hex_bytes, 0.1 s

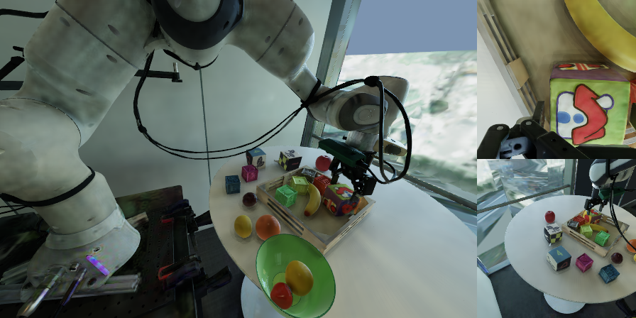R 363 348 415, -3 100 -3, -17 2 99, 88. Camera 427, 1 48 88, 100 -2 0

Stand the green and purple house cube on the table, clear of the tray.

7FD806825800800800000
